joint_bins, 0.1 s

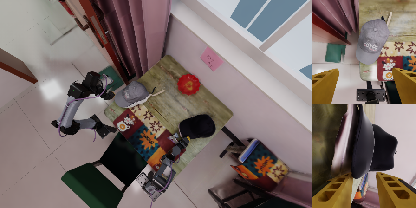R joints 11 117 36 64 12 -87, 459 -258 51, 95 -3 -30, 30 0 95, 37. L joints 14 76 98 -84 6 11, 269 356 316, 48 1 -87, 2 -100 0, 93. Camera 275 -113 1256, 16 18 -97, 73 -68 -1

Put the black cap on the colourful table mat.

128 128 128 129 128 128 101 128 128 128 128 128 128 255
